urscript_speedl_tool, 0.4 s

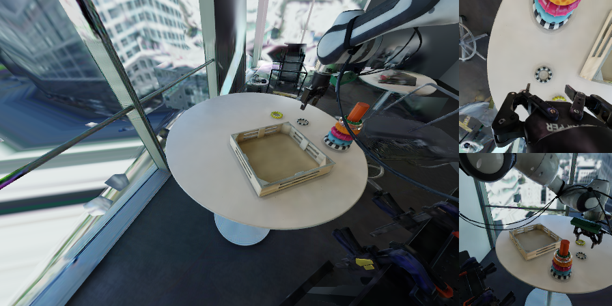R 399 358 668, -2 100 1, -85 -1 -53, 87. Camera 446, 1 72 69, 100 -1 0

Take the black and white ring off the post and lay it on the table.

speedl(in_tool([-0.001, 0.001, -0.002, 0.00, 0.00, 0.00]), a=5)
rq_move(1)
